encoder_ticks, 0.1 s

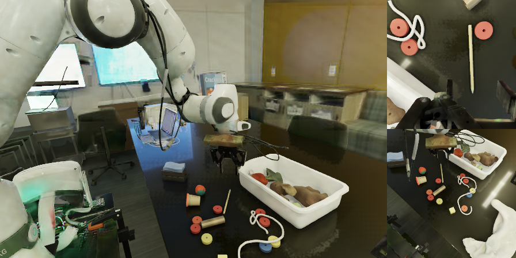R joints -2 40 17 -102 -21 139 -15, 640 148 150, 1 -5 -100, -66 75 -4, 60. Camera 261 -432 555, 36 88 -30, 92 -40 -7
2028,2507,2237,893,1812,3634,1878,60

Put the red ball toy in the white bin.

2026,2497,2266,860,1800,3666,1821,60
